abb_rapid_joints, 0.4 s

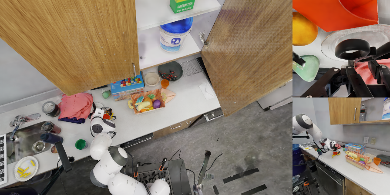R joints 48 53 -26 -102 -16 195 38, 705 364 54, 67 21 -71, -31 95 -1, 32. Camera 202 4 1356, 39 -7 -92, -17 -99 0
MoveAbsJ [47.8,52.6,-25.9,-102.4,-15.9,195.4,38.1], vmax, fine, tool0;
g_MoveTo 32.1;

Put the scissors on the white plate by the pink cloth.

MoveAbsJ [52.1,58.8,-30.6,-99.9,-10.1,201.1,39.7], vmax, fine, tool0;
g_MoveTo 0.0;
